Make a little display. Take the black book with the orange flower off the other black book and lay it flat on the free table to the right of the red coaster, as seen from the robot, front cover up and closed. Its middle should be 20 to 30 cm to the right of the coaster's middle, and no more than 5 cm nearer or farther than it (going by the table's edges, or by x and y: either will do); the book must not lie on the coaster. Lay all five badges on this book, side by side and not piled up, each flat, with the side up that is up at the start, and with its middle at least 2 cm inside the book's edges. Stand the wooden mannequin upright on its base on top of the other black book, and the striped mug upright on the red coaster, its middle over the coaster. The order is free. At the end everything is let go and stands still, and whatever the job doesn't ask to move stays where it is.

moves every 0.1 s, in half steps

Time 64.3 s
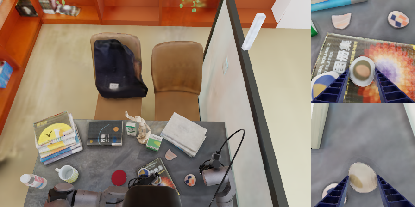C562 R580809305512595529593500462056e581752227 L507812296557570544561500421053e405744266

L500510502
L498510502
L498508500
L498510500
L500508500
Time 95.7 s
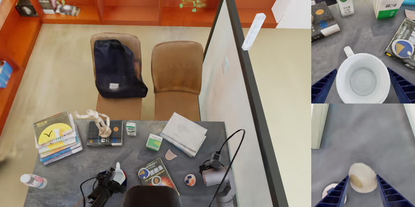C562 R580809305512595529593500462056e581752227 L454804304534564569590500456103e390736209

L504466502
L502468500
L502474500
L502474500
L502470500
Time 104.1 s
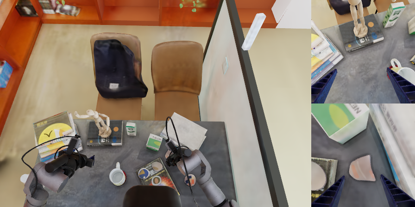C562 R529811331473589538581500558072e578750251 L415762322515581557596502472103e381732232

hold
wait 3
R496512504502498502507
R491524505502498502507
R492530499
R494524499
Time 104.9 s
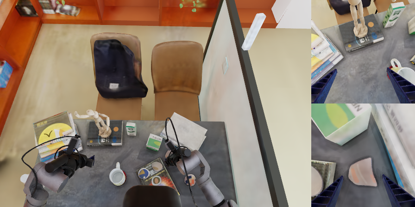C562 R528815332472588538581500559078e577751251 L415762322515581557596502472103e381732232

R496518500
R496516500
R496514502
R498512502
R496512502
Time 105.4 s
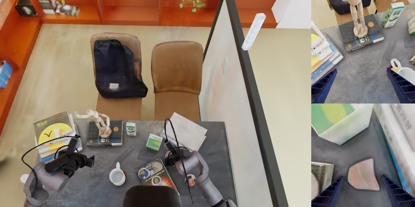C562 R527818332472588538581500559078e576751251 L415762322515581557596502472103e381732232

R496512502
R498506500
hold
hold
hold
R500502500500500500468
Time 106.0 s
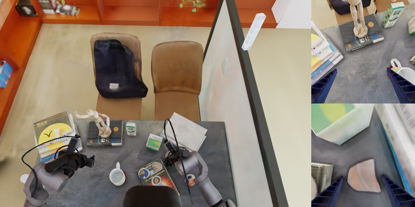C562 R527820332472588538581500559072e575751251 L415762322515581557596502472103e381732232

R500502500500500500468
R498500500500500500481
R498500500500500500490
R498500500500500500490
R500500500500500500490
R509458493
R519416488
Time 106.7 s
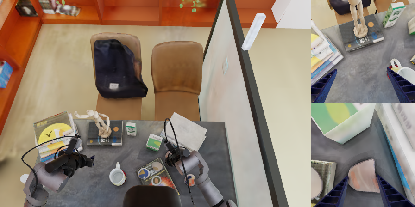C562 R528814331472588537581501559058e576751251 L415762322515581557596502472103e381732232

R516438498
R504480502
R502500498
hold
R499502494e498502498
R494504479498494500490e494508485
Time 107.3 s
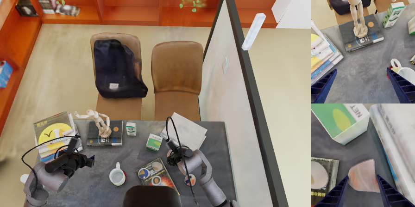C562 R528809330472588538580500560058e578750249 L415762322515581557596502472103e381732232

R486510460496486500490e487516470
R482510444498480502490e481520456
R480510429498476502490e477524439
R481510421498474502490e472524430
R483506418500474504490e466520424
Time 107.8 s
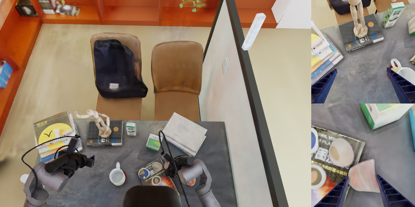C562 R523812313464589529565502576058e572755236 L415762322515581557596502472103e381732232

R492504415500474502490e463516417
R498500413500476502490e459510417
R503496418502478502490e457504417
R511496423502480500490e459498421
R514496427500482498490e459494431
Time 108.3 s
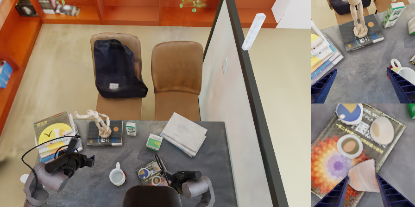C562 R523812291457588520545501589058e562757216 L415762322515581557596502472103e381732232

R515494437500486498490e463492439
R514494447502490498490e467490450
R512496461500492498490e476490461
R509498475e486494480
R505498492e495498491
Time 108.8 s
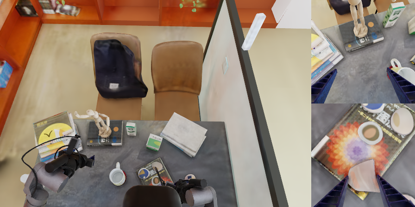C562 R526811281457588517538500593058e556755206 L415762322515581557596502472103e381732232

hold
hold
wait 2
R502506500
R502512500
R500514500e538492498
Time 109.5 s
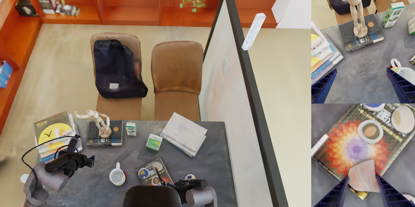C562 R526812281457588518538500592058e557755206 L415762322515581557596502472103e381732232

R500514500e550490500
R500514498
R498512500
R498508500e540492504
R500504500e540492504
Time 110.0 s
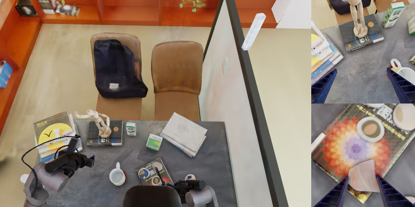C562 R526814281457588518538500592058e565753206 L415762322515581557596502472103e381732232

hold
hold
hold
R498502500502500500517
R500502500500500500517
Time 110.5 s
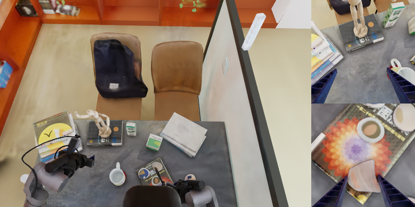C562 R526815281457588518538500593067e566753206 L415762322515581557596502472103e381732232

R502502498500500500512
hold
hold
hold
hold
R500468500
